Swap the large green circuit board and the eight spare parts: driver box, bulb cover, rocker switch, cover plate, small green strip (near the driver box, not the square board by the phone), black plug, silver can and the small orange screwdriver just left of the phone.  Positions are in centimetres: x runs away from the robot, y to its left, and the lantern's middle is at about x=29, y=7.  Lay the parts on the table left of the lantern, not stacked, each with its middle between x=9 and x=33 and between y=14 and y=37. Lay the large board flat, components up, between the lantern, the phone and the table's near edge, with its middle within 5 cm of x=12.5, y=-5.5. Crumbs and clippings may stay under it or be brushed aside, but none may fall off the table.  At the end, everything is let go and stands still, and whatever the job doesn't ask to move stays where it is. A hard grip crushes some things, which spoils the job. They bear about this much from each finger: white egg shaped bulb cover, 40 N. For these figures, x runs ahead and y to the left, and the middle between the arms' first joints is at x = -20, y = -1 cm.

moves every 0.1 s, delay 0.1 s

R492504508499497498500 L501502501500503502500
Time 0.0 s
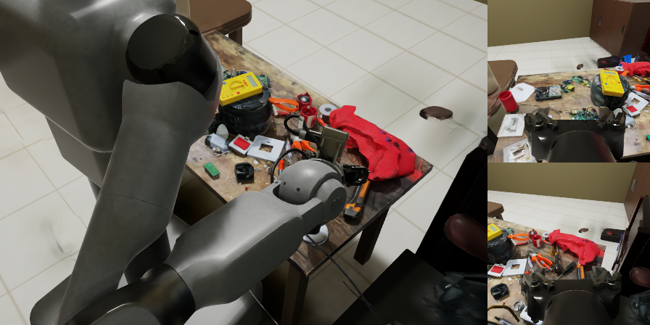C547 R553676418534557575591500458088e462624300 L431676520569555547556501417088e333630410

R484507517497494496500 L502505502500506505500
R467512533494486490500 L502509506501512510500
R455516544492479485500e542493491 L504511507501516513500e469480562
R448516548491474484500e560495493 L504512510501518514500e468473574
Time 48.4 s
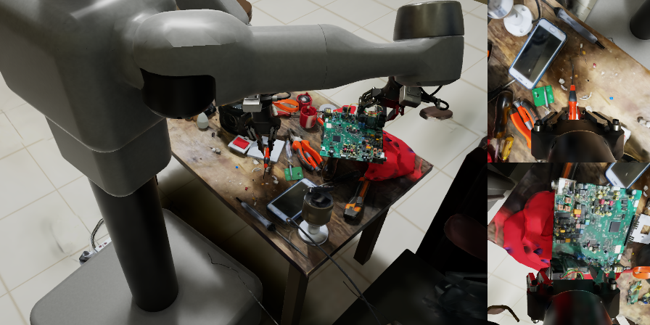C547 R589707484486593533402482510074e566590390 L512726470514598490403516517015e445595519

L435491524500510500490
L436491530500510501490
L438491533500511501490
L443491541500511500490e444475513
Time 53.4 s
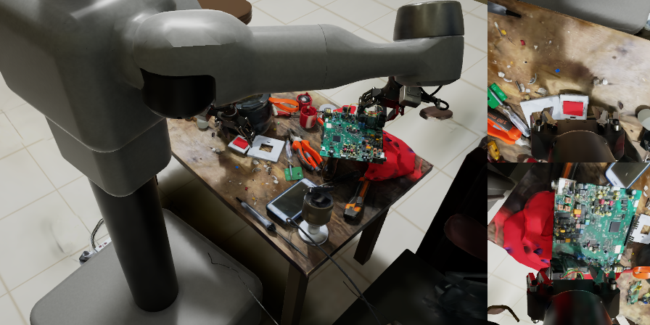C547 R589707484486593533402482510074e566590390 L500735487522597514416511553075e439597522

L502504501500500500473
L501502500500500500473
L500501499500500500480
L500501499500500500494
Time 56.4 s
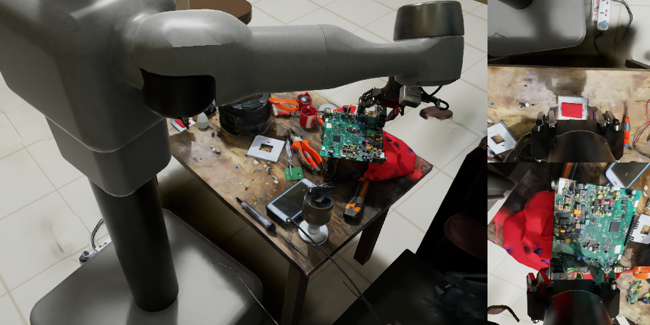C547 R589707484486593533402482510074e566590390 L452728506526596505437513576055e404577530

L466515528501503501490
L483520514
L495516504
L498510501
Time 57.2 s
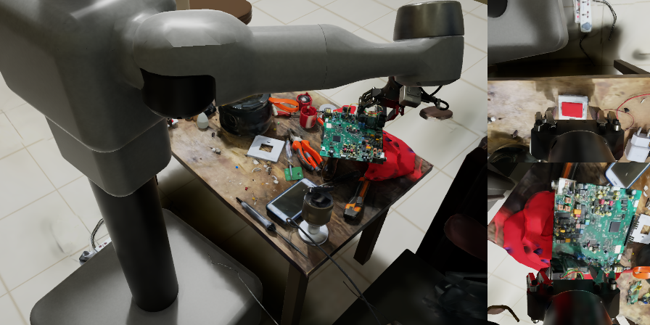C547 R589707484486593533402482510074e566590390 L443735514525597506438511578065e397578530

hold
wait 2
L496491500
L493481499
L500478493500498500500
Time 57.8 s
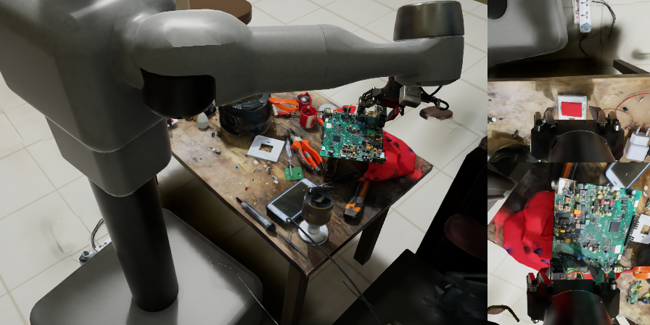C547 R589707484486593533402482510074e566590390 L442732514525597505439511579065e396576530

L507480488
L527486475498495501500
L544490466498492502500
L561494458497491502500
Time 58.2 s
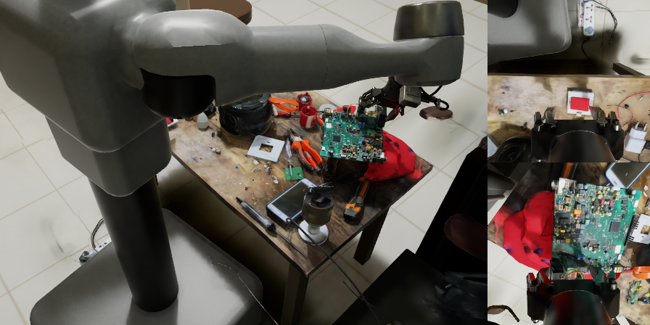C547 R589707484486593533402482510074e566590390 L450726507522597507432510573065e401575529

L564496456496489503500
L569497461496488503490
L570497465496487503490
L572496472497487503484e550525490
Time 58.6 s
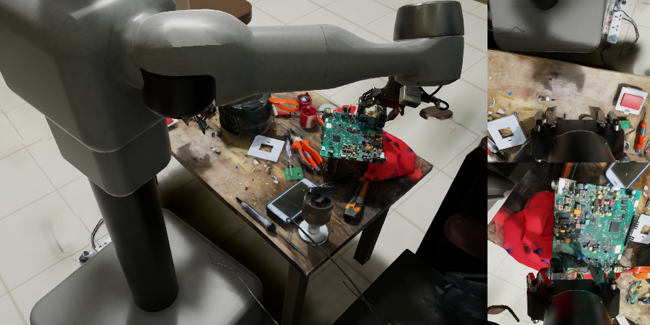C547 R589707484486593533402482510074e566590390 L474725491514599505419508558057e421583528

L574495476497488503489
L576495484497488503488
L577495489497488503493
L574497497497490502500
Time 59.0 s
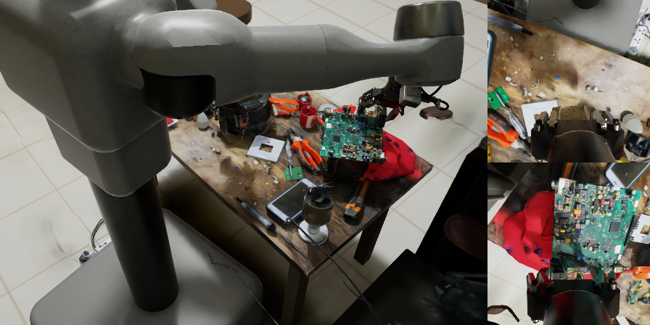C547 R589707484486593533402482510074e566590390 L503723483507600503410505544043e441591522

L571499500498492502500
L550505505499494501500
L533510504500496500500
L511509504
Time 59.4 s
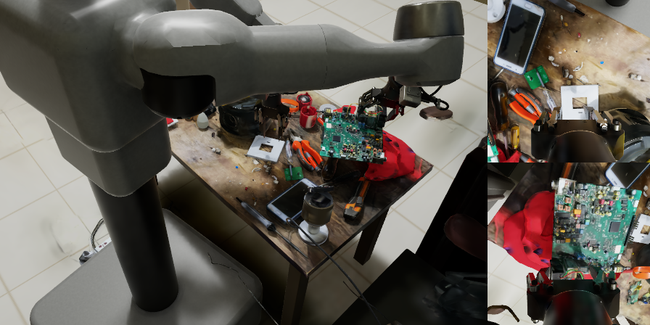C547 R589707484486593533402482510074e566590390 L524725483505600501407505537042e453597514

L503504500e500508499
Le497505501
hold
hold
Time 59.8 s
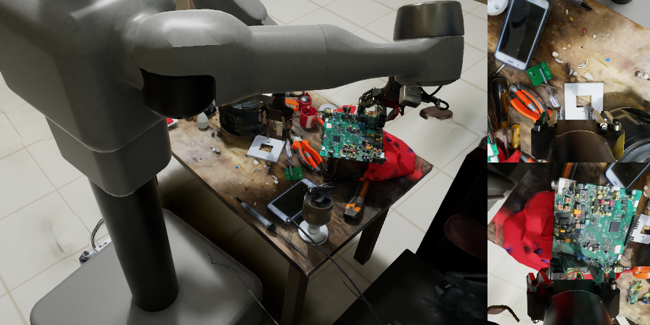C547 R589707484486593533402482510074e566590390 L524726483505600501407504536042e454600513

hold
L501508501
L503517500501500500500
L503525500
L501529499502500500500
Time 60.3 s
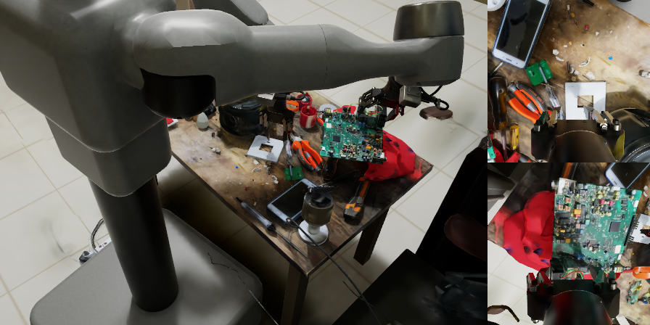C547 R589707484486593533402482510074e566590390 L526731483505600502407504536042e455603512

L500521501
L499511500
L501504501500500500477
L500502501500501500477
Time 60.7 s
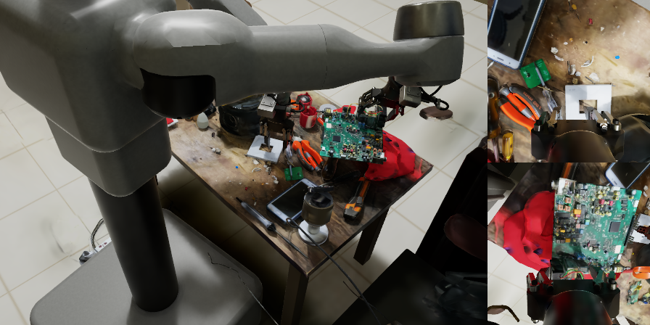C547 R589707484486593533402482510074e566590390 L526736483505600503407504536036e457607510

L500501500500501500484
L500501499500500500493
L500501499500500500493
L500501500500500500493
L496493491500500500474
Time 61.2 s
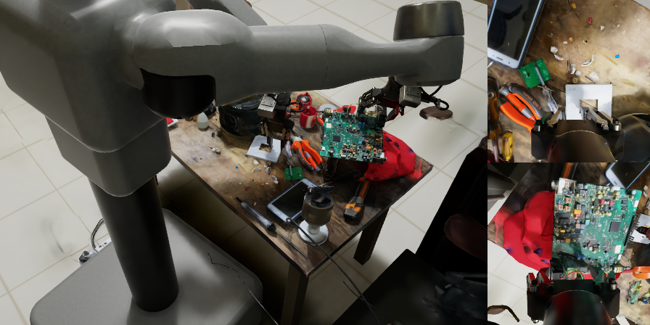C547 R589707484486593533402482510074e566590390 L526736483505600503407504536027e457606510

L493485483
L494478480
L497474484
L499483492
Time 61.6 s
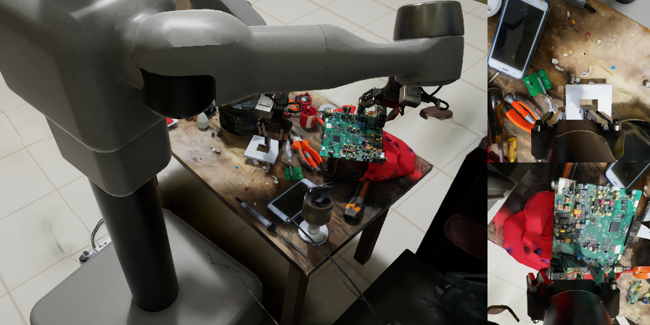C547 R589707484486593533402482510074e566590390 L523730477505600503407503536027e456604510

L500493497
hold
hold
L488499494500501500490
L477498489500502500490
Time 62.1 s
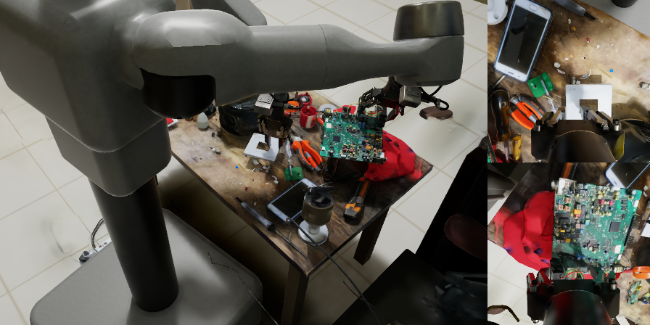C547 R589707484486593533402482510074e566590390 L522728476505600503407504536027e454601512

L454498487500507500490
Re499491508 L437497490500511500490
R491501497e500488503 L425498502500515501490
R484502493 L424497511500518501490
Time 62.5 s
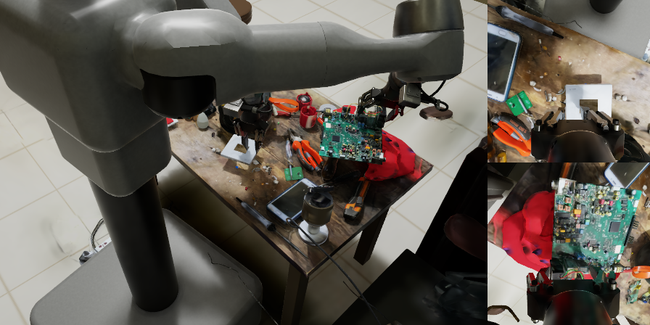C547 R588707484487594533402483510074e566589389 L501727474507600503413504549027e444596519

R464504488500499501490 L426498524500519501490
R451506484500498501490 L427500530499520501490
R436506484500497502490e501488483 L435506536500517501490
R430506485500497502490e500489488 L441511536500514502490
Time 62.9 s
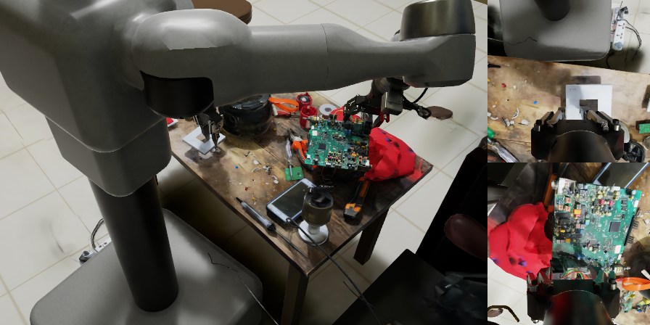C547 R573710478487594532402483510074e567586383 L474728486507600501429505571027e428587527

R429508485499496502490 L463518523500509501490
R429511486499497502490 L481523513500503501490e492512502
R429514493499497502490 L494518503
R428516498499497502490 L497511502
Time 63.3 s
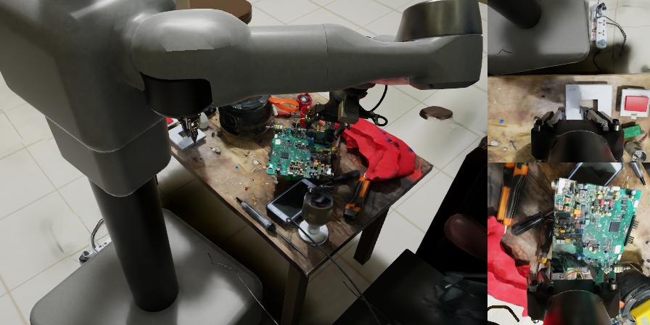C547 R547714474486594531402483506074e567586383 L464735492506600500435504576027e421586529

R432520506 L501505501500501500514
R435524511 L501503501501501500512
R450528512 L500501500501500500510
R463529512
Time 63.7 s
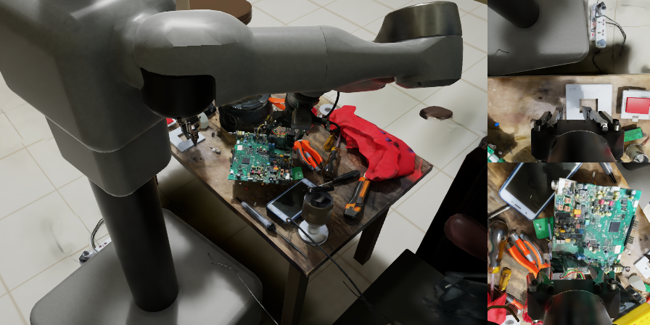C547 R522722479484594531402482503074e566593392 L464736492506600501435503576037e421587529

R485528506 L499489499
R495525501 L498479499
R502517498 L498463500
R500511497 L498452499
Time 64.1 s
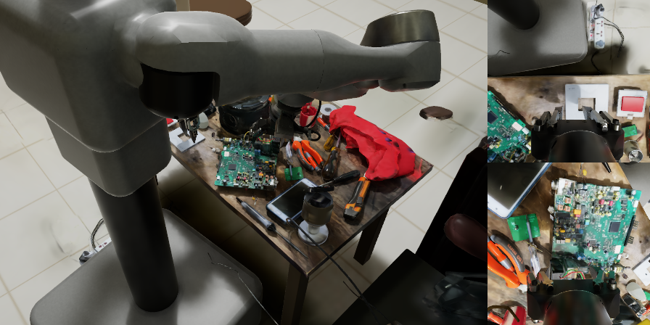C547 R519731481484594530402482504074e564599399 L463729492505600501435503576037e418582529

R500506498499500500514 L500456498
R500504498499500500512 L501466498
R499503497499500500510 L500482499
R500503496 L501493500
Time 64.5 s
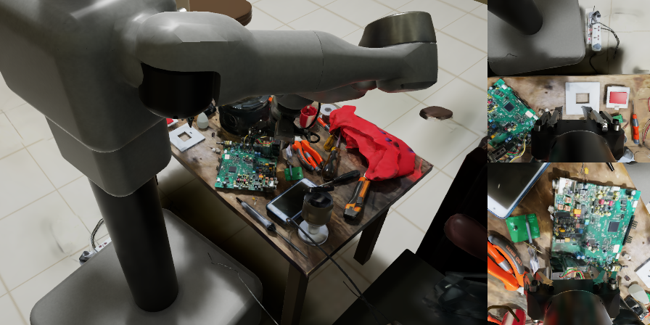C547 R519732481484594531402482504084e563600400 L462715492506600501435503576037e413573529

R500503496
R500502497
hold
hold
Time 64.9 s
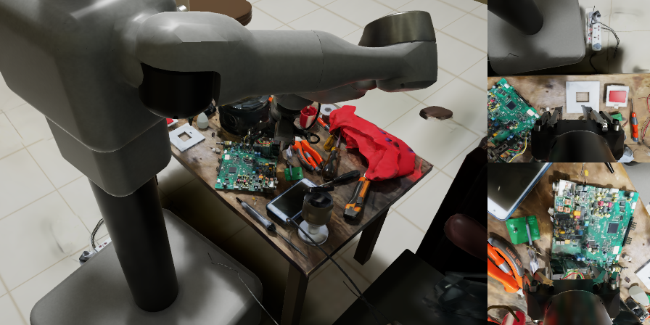C547 R519732481484594530402482504084e563600399 L462715492506600501435503576037e412572529

R502491497
R504481494
R506467489
R505458486
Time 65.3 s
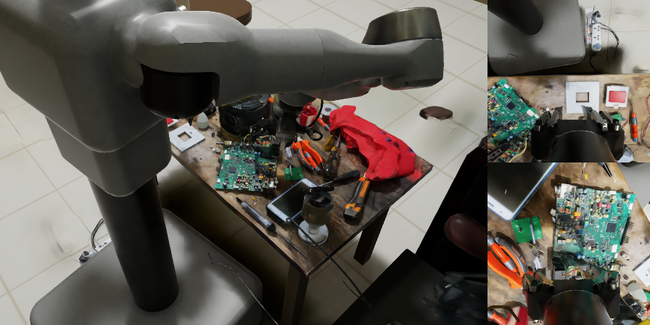C547 R521726478484594530402482504084e565596395 L462715492506600501435503576037e412572529

R504462488
R502471491
R499486494
R499495498
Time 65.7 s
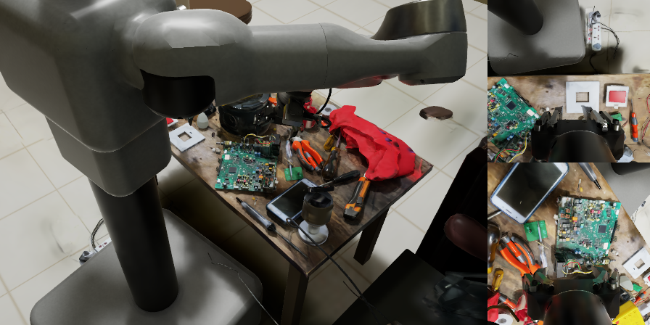C547 R523714475484594530402482504084e566589388 L462715492506600501435503576037e412572529

R498500499
hold
hold
hold
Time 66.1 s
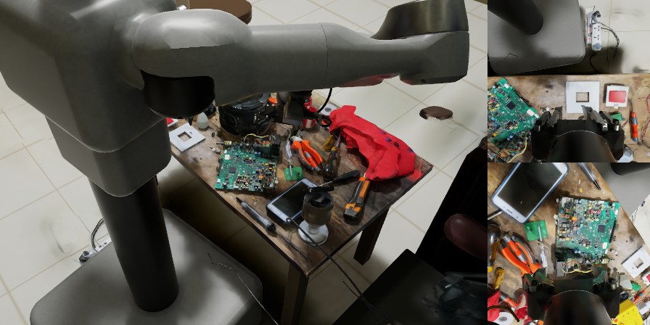C547 R522714475484594530402482504084e566588388 L462715492506600501435503576037e412572529

hold
hold
hold
hold
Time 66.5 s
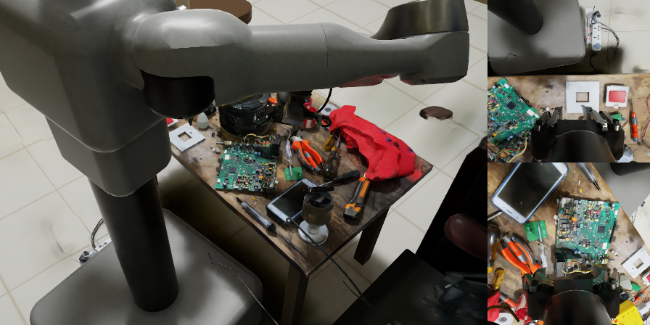C547 R522714475484594530402482504084e566588388 L462715492506600501435503576037e412572529

hold
hold
hold
hold
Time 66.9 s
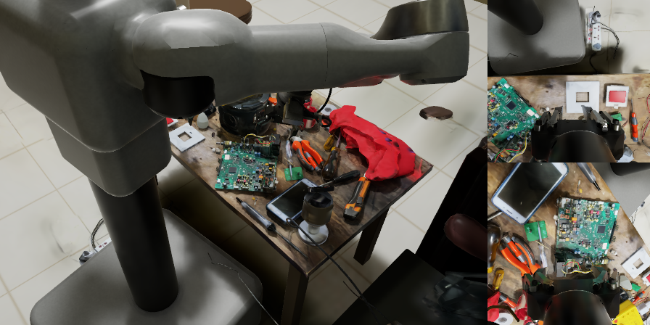C547 R522714475484594530402482504084e566588388 L462715492506600501435503576037e412572529

hold
hold
hold
hold
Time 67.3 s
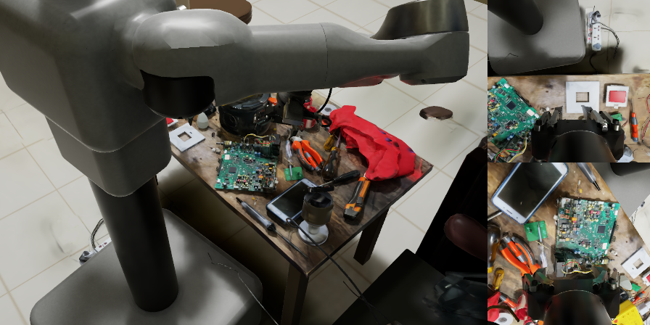C547 R522714475484594530402482504084e566588388 L462715492506600501435503576037e412572529

done
